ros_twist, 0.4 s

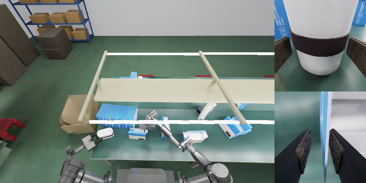R 472 -37 108, 0 3 -100, 8 100 2, 25. L 426 485 40, 67 -73 -17, -74 -68 1, 78. Camera -63 32 1364, 66 2 -75, 2 -100 -1

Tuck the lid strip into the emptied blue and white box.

right_twist: {linear: {x: -0.003, y: 0.000, z: 0.000}, angular: {x: 0.26, y: -0.02, z: 0.00}}
right_gripper: {position: 0.024}
left_twist: {linear: {x: -0.010, y: 0.009, z: 0.004}, angular: {x: 0.00, y: 0.00, z: 0.00}}
left_gripper: {position: 0.078}
